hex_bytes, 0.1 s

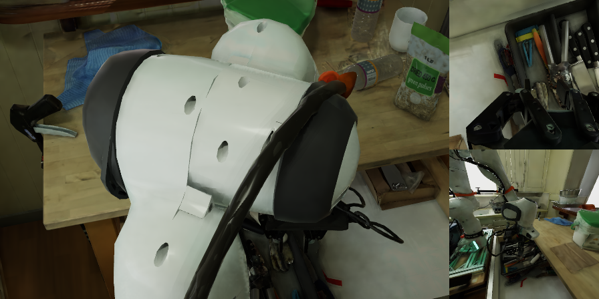R 132 881 544, 3 98 -17, -100 4 4, 44. Camera 860, 0 74 67, 100 0 0

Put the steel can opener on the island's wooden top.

7A18A48347DB8187187F9
